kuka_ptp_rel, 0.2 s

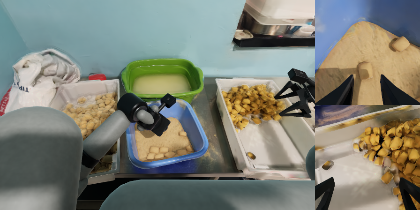R joints 16 79 33 -106 27 11 -85, 466 -396 179, 19 58 -80, 95 -31 0, 89. L joints -3 33 -30 -137 27 79 2, 441 38 81, 39 -37 -85, -69 -72 -1, 36. Torso joints 706. Base. Camera 62 59 585, 70 0 -71, 0 -100 1

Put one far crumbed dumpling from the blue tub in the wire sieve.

L: PTP_REL {A1 -0.02, A2 0.00, A3 0.01, A4 0.61, A5 -0.07, A6 -0.84, A7 0.01}
L: GRIP(38.2)
